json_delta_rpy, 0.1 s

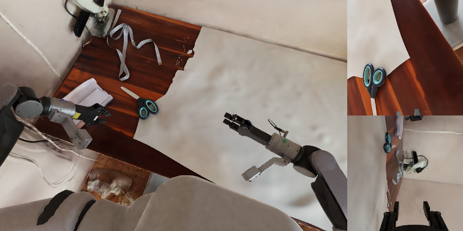R 368 -37 149, 29 95 -15, 0 16 99, 44. L 262 394 73, 31 -41 -86, -78 40 -47, 25. Camera 106 68 756, 34 11 -94, 32 -95 0

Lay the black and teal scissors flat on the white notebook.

{"right": {"grip": 0.62}, "left": {"position": {"x": 8.8, "y": -9.1, "z": -1.8}, "rotation": {"roll": 1.9, "pitch": 1.3, "yaw": -3.6}}}
